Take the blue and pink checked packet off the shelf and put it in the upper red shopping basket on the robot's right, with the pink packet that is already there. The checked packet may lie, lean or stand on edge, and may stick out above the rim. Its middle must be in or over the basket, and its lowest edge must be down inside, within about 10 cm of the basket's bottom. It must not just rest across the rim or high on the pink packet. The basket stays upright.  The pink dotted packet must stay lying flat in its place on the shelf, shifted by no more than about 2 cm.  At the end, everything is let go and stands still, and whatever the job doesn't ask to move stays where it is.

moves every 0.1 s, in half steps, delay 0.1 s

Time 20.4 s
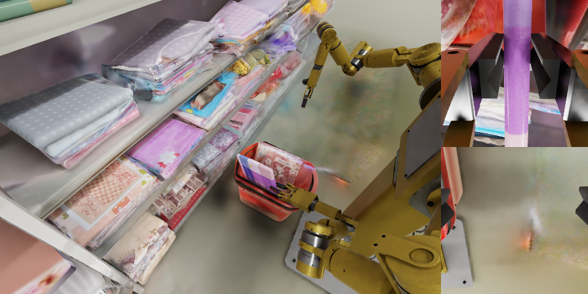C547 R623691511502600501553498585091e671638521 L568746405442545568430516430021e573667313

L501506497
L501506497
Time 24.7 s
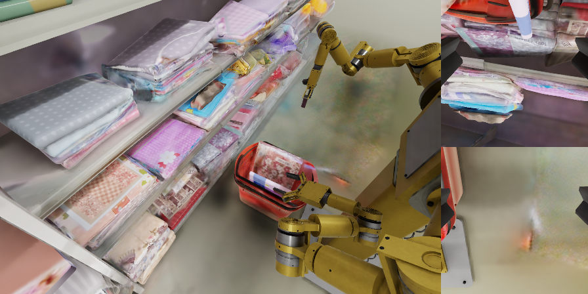C547 R623691511502600501553498585091e671638521 L566711390447553566432519429085e551658313

hold
hold
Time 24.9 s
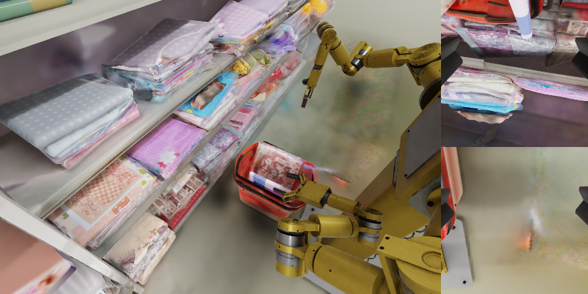C547 R623691511502600501553498585091e671638521 L566711390447553566432519429085e551658313

hold
hold
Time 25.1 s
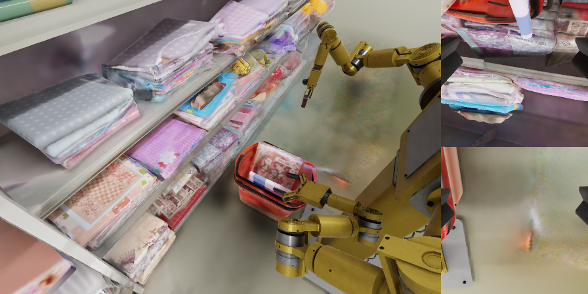C547 R623691511502600501553498585091e671638521 L566711390447553566432519429085e551658313

hold
hold
